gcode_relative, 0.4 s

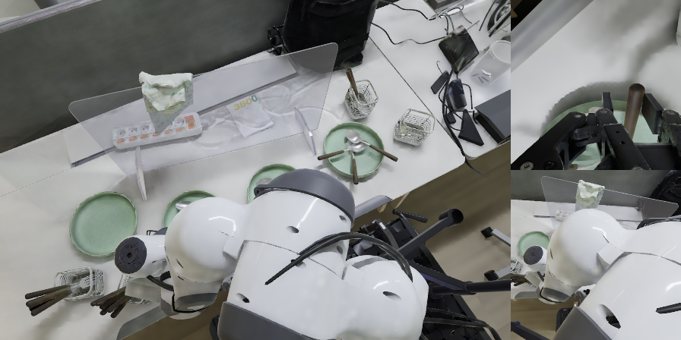R 350 322 61, 7 -8 -99, 64 77 -1, 36. Camera 138 173 1039, 34 -17 -92, -45 -89 0

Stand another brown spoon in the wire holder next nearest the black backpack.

G91 G1 X-0.1 Y0.0 Z-0.2 A0.0 B0.0 C0.0 S35.7
